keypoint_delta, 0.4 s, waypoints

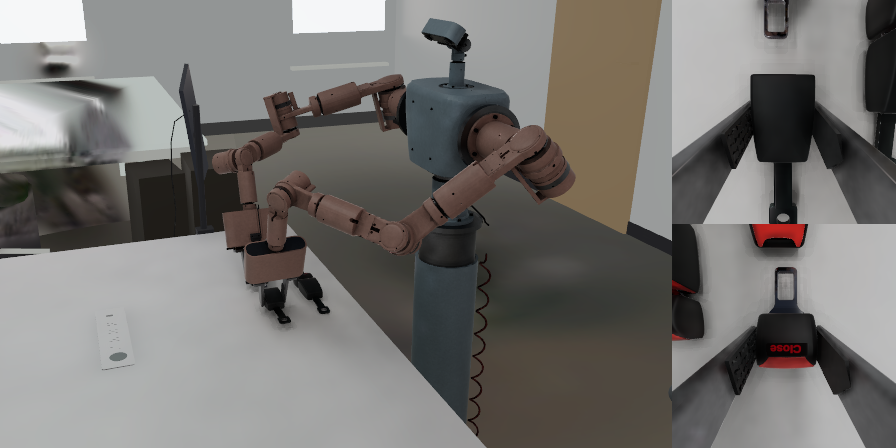R -213 816 1818, 12 93 -35, -94 0 -33, 51. L -163 822 1695, -10 93 35, 94 -3 34, 49. Camera 850, 0 34 94, 100 0 0

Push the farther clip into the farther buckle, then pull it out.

R500500500462500486538500514 L500498499460501487540499517
